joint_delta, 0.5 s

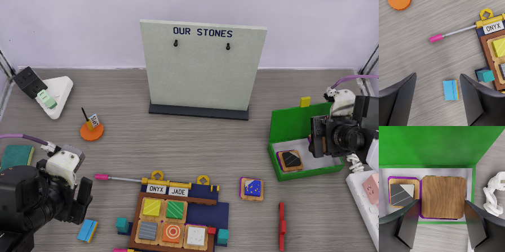R joints -11 103 68 -17 -13 -16, 433 -354 79, 62 11 -78, 17 -98 -1, 62. L joints -8 54 34 -18 9 13, 280 246 144, 75 -27 -61, -39 -92 -8, 61. Camera -11 2 861, 54 -1 -84, -1 -100 1

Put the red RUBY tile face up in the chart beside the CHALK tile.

R545529688214442607460 L427439423660546553501
